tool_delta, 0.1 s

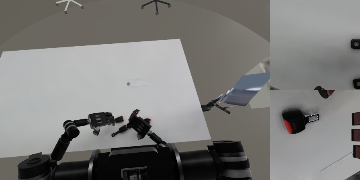R 13 1356 300, -64 77 6, -7 -14 99, 75, tips -28 90 162, -10 169 193, -14 192 168, -12 211 139. L -322 1310 237, 45 61 -65, -14 -67 -73, 117, tips -34 -92 163, 51 -217 211, 52 -241 184, 47 -262 153. Camera 1438, -2 91 42, 100 2 0

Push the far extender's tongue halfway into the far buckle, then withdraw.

R462496465487498519502t500500500i503503502m503503503r503503502 L497491487499498502499t500500500i500500500m500500500r500500500
